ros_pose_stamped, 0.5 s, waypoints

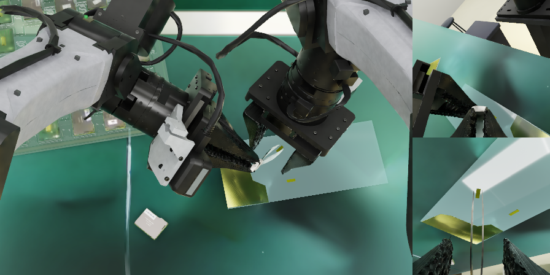R 257 -109 46, -28 24 -93, -64 -77 -1, 43. L 232 -74 99, -40 -85 -34, -62 53 -59, 9. Camera -7 3 854, 33 -4 -94, -2 -100 4
right_pose: {position: {x: 0.2572, y: -0.1089, z: 0.0463}, orientation: {x: -0.924, y: 0.332, z: 0.177, w: 0.068}}
right_gripper: {position: 0.0425}
left_pose: {position: {x: 0.2320, y: -0.0738, z: 0.0986}, orientation: {x: 0.184, y: -0.797, z: 0.451, w: 0.358}}
left_gripper: {position: 0.0086}

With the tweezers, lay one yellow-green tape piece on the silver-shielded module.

right_pose: {position: {x: 0.2571, y: -0.1089, z: 0.0464}, orientation: {x: -0.923, y: 0.334, z: 0.182, w: 0.064}}
right_gripper: {position: 0.0144}
left_pose: {position: {x: 0.2312, y: -0.0731, z: 0.0990}, orientation: {x: 0.182, y: -0.797, z: 0.450, w: 0.361}}
left_gripper: {position: 0.0000}
